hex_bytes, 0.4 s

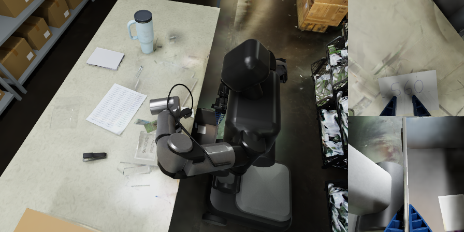R 262 1109 624, -19 63 -76, -97 1 24, 3. L 0 1007 514, 13 99 10, 59 1 -81, 17. Camera 1021, 0 86 52, 100 0 0

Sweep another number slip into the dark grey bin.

800800800800800800FFF92B7DE834800800800D6B
